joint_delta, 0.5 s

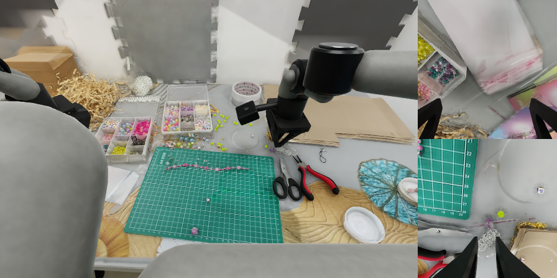R joints -68 54 -69 -131 -5 64 -76, 414 -109 40, 0 0 -100, 100 5 0, 18. L joints -33 115 -29 -124 -2 -35 -65, 366 372 74, -1 0 -100, -76 65 1, 89. Torso joints 400. Base. Camera 66 61 404, 70 0 -72, 0 -100 1

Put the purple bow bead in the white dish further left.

R518493495505497500519501 B500500500
